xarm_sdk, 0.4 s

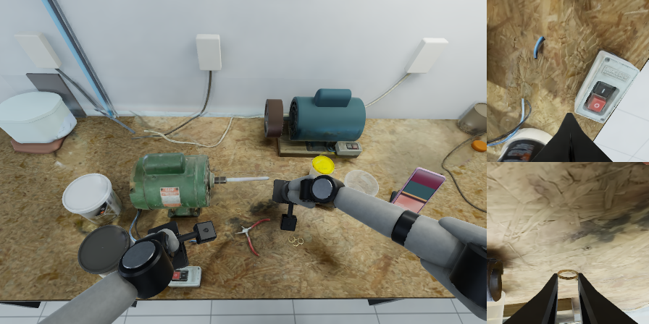R 560 -21 42, 44 2 -90, 9 99 7, 17. L 346 283 112, 10 -2 -99, -93 -36 -9, 0. Camera 180 128 721, 60 -2 -80, 0 -100 2
right.set_servo_cartesian([560.0, -21.3, 41.5, 175.4, 25.5, 172.7])
right.set_gripper_position(164)
left.set_servo_cartesian([346.0, 283.4, 112.5, -174.9, -3.0, -68.8])
left.set_gripper_position(0)

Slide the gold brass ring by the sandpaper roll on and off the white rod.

right.set_servo_cartesian([558.9, -27.6, 31.4, 178.1, 26.0, 174.3])
right.set_gripper_position(97)
left.set_servo_cartesian([345.8, 283.2, 112.3, -174.9, -3.0, -68.8])
